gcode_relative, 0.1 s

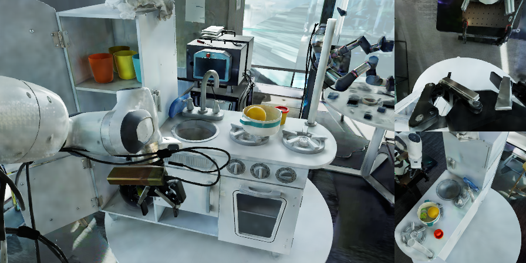R 352 -19 -87, -12 -22 -97, -14 97 -20, 88. Camera -126 -337 486, 80 36 -49, 41 -91 0

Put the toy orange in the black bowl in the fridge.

G91 G1 X19.1 Y-9.3 Z16.6 A2.4 B-0.7 C2.6 S87.6
